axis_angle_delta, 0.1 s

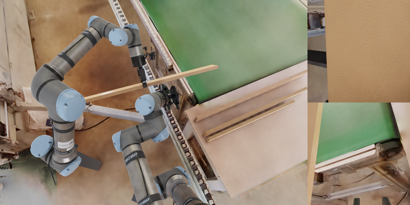R 484 -233 310, 63 -18 -76, -70 -56 -44, 26. L 494 -78 297, -61 -47 -64, -51 -39 77, 78. Camera 44 -314 1187, 38 15 -91, 37 -93 0

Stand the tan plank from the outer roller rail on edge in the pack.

right position: -4.5 10.4 3.6; rotation: 0.46 -0.86 -0.22 6.5; gripper: 4.7
left position: 0.0 0.0 0.0; gripper: 3.8
